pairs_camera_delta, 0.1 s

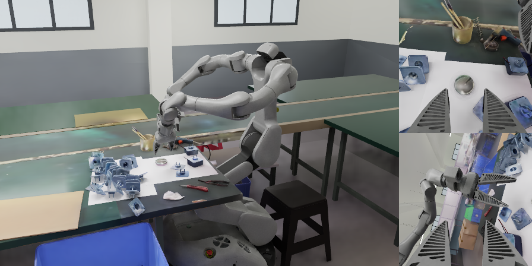R -104 -54 1932, 22 44 -87, -30 88 37, 80. L -191 92 1876, -15 60 78, 92 -20 33, 77. Camera 827, 0 -94 -34

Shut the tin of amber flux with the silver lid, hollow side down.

R: position x=+0 y=+0 z=+0 grip=+1 | L: position x=+10 y=-4 z=-41 rotation rx=+6.2 ry=-0.9 rz=-0.2 grip=+2
